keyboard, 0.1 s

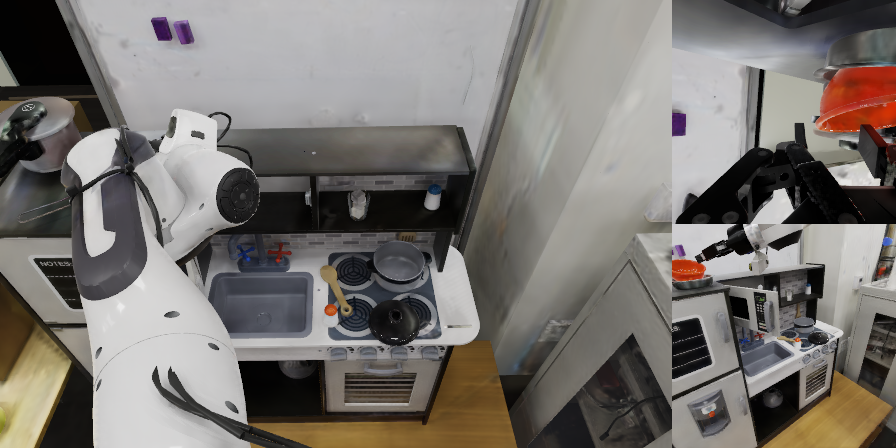R -351 496 639, -67 32 67, -69 7 -72, 44. Camera 940, -1 73 68, 100 1 0

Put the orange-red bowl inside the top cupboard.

> a2 f2 w2
